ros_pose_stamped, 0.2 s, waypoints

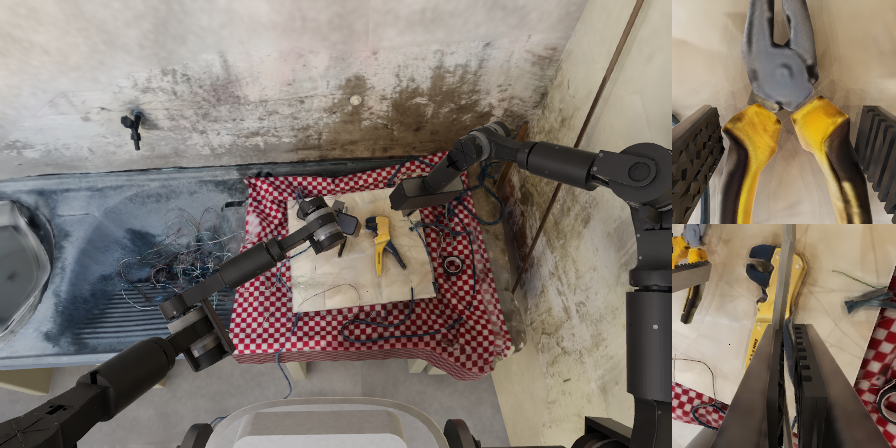R 574 -182 254, 7 28 -96, 26 -93 -26, 5. L 594 -15 138, 30 -17 -94, -39 -92 4, 58. Camera 28 -23 1285, 45 1 -89, -2 -100 -2
right_pose: {position: {x: 0.5737, y: -0.1821, z: 0.2542}, orientation: {x: -0.981, y: -0.123, z: -0.055, w: 0.137}}
right_gripper: {position: 0.0047}
left_pose: {position: {x: 0.5944, y: -0.0151, z: 0.1377}, orientation: {x: 0.966, y: -0.190, z: 0.168, w: 0.054}}
left_gripper: {position: 0.0578}

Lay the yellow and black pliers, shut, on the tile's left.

right_pose: {position: {x: 0.5737, y: -0.1819, z: 0.2543}, orientation: {x: -0.981, y: -0.123, z: -0.055, w: 0.137}}
right_gripper: {position: 0.0003}
left_pose: {position: {x: 0.5870, y: -0.0118, z: 0.1372}, orientation: {x: 0.978, y: -0.118, z: 0.168, w: 0.044}}
left_gripper: {position: 0.0170}
